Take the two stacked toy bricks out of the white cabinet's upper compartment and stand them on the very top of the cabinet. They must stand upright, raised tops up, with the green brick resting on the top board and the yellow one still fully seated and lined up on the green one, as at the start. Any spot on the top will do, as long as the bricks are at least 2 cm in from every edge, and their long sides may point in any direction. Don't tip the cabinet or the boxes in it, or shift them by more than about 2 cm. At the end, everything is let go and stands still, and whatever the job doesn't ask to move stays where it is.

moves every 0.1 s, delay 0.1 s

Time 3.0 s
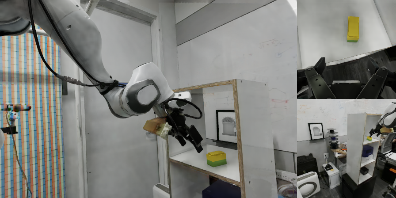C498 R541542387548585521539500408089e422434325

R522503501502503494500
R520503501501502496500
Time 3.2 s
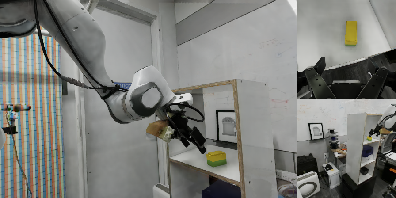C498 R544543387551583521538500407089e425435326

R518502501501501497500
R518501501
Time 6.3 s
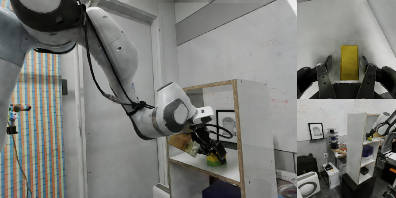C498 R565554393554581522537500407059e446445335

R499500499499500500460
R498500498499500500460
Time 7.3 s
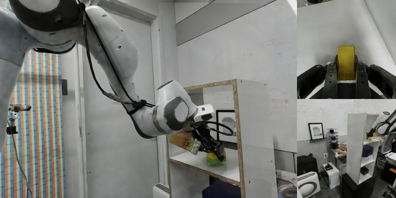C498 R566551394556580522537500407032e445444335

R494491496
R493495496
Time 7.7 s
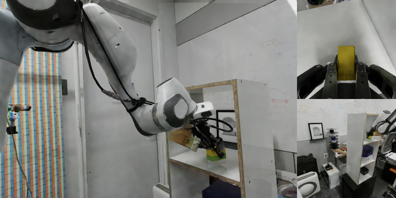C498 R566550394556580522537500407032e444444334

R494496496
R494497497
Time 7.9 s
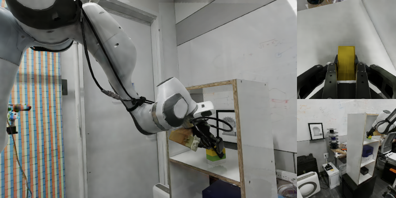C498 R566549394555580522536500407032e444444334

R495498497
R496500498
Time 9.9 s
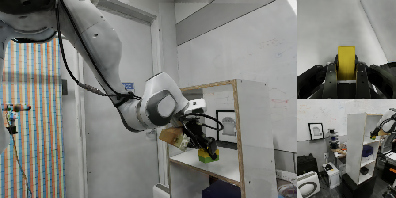C498 R554547384554582521536500407032e434438328

R462483476
R459480473
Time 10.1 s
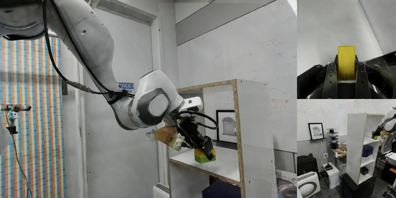C498 R550545380554582521536500407032e429436326

R466483478
R463470477
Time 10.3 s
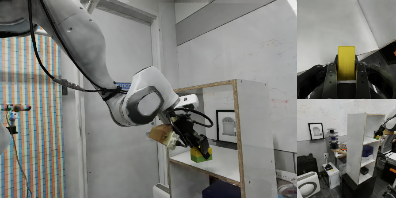C498 R545543377554581521536500407032e423435324

R460458475
R465441479
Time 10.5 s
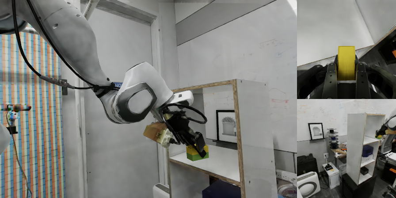C498 R542540374555581521536500407032e416433322

R470428484
R478420491
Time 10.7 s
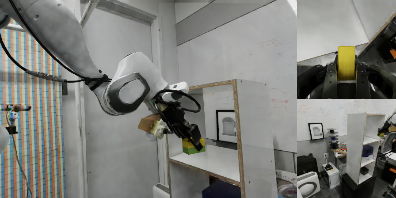C498 R538532370555581520536499407032e408433318

R484419495
R490419498
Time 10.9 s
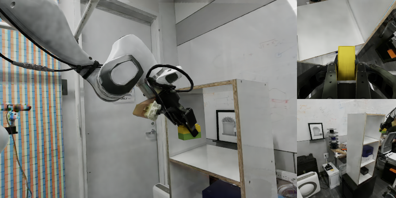C498 R535520369555581520536499407032e398433314

R494421499
R498422500
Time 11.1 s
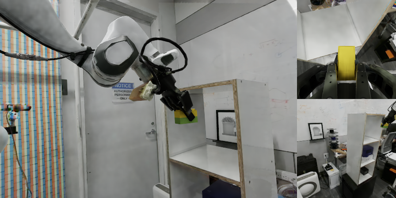C498 R533508368556581521536499407032e391434311

R500423501
R506423504
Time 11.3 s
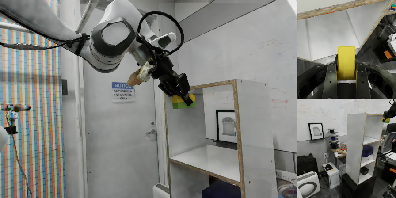C498 R532496368556580521536499407032e387435309

R511424507
R525432518
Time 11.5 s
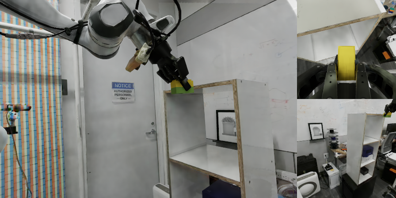C498 R532484368556580521536499407032e386436309

R538441527
R548462534
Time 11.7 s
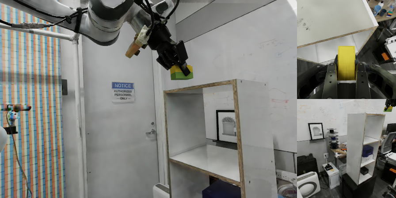C498 R533473369556580521537499407032e387435309

R555481537500500503490
R557493538500501503490
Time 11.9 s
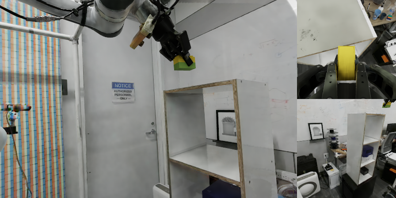C498 R537466373556580522538499407032e392434311

R546498529500502503490
R544501529500502503490
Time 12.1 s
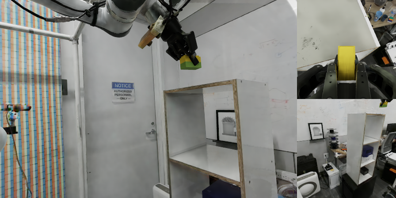C498 R544465378556580522539499408032e400433315

R543503529501503502490
R543504530501503502490
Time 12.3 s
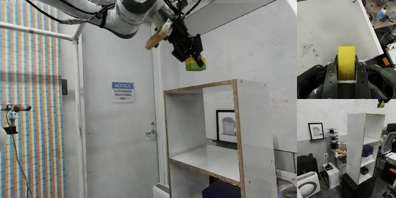C498 R549466382555581522539499408032e406433318

R543511529501503501490
R540515527
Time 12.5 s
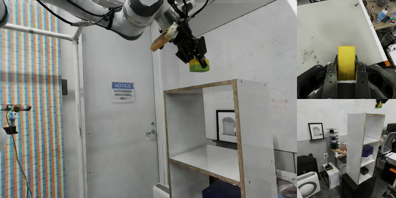C498 R554467386554581522539499408032e411433320

R536517523
R529511517501503499490
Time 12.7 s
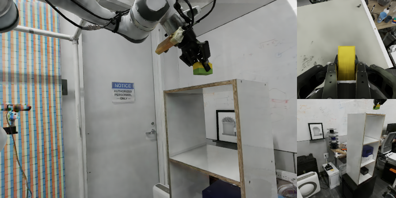C498 R558470389553582522539500408032e416433322

R523510512501503499490
R518510508500503499490
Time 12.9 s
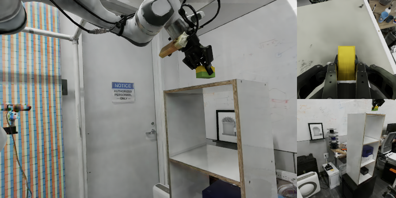C498 R560472391553582522539500408032e419434324

R515511507500503498490
R514510507501503498490
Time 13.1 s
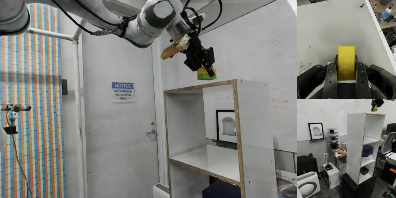C498 R562474392552582522539500408032e420434325

R513510506501503498490
R511511505500503498490
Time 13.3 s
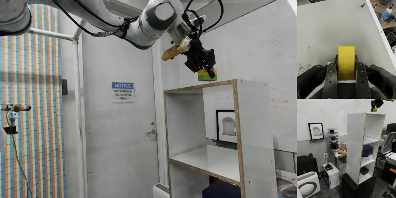C498 R562475392552582522539500408032e421434325

R509512504500503498490
R508513503500503498490
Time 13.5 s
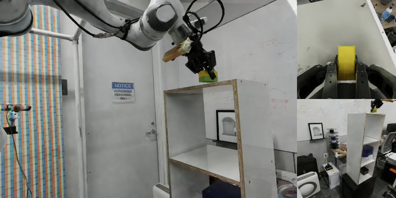C498 R563476393552582522539500408032e422434325

R507511502500503498490
R507508502500503498490
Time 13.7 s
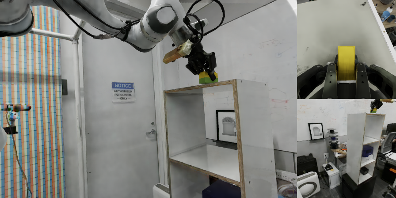C498 R563478393552582523539500408032e422434325

R507506502500503498490
R507504502500503498490
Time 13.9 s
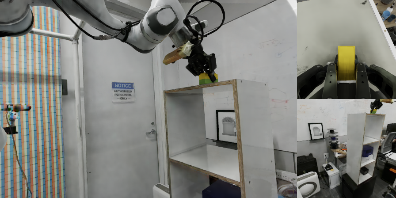C498 R563478393552582523539500408032e422434325

R507504502500503498490
R507503502500503498490
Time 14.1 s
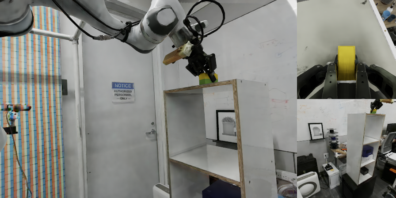C498 R563478393553582522539500408032e422434326

R506503501500503498490
R505503500
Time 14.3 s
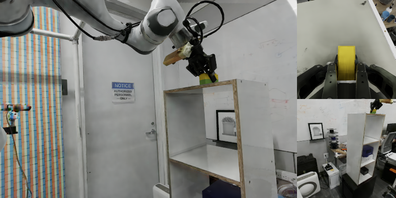C498 R564479393554582522538500407032e422435326

R503501499
R502500498
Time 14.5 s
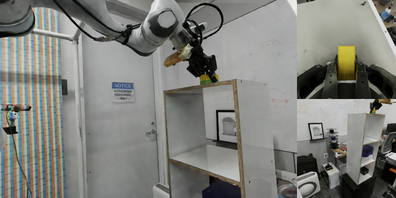C498 R565479394554581521537500407032e423435326

R501499498
hold
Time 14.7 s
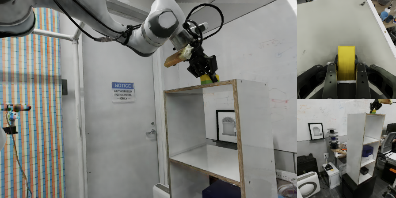C498 R565480394555581521536500407032e423435326

hold
hold
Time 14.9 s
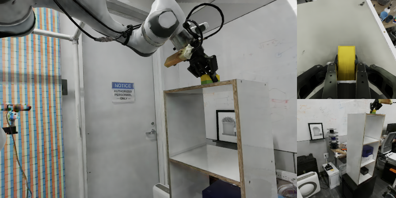C498 R565480393555581521536500407032e423435326

hold
R498498500500499500540
R497496499500499500540
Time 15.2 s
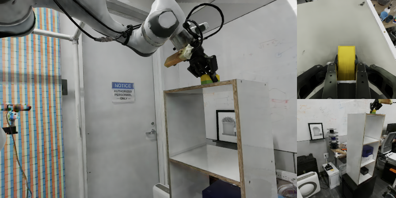C498 R565480393555581521536500407032e423435326

R493489498500500500540
R488482496500500500540
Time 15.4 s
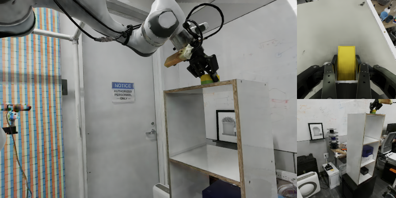C498 R565479393555581521536500407046e423435326

R481471493500500501537
R474463490500500501527
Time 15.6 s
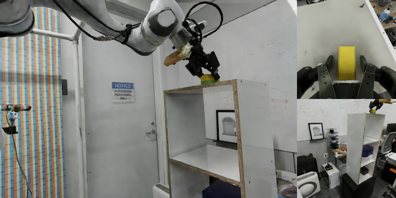C498 R565477393556580522536500407066e422434325

R472463488499500502518
R472466489499500502508
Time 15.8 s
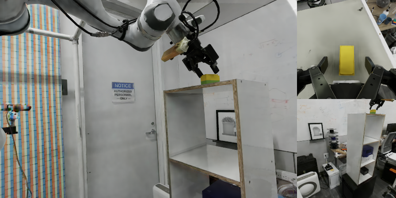C498 R562472392556580522536500407084e420434324

R479479492
R486490495
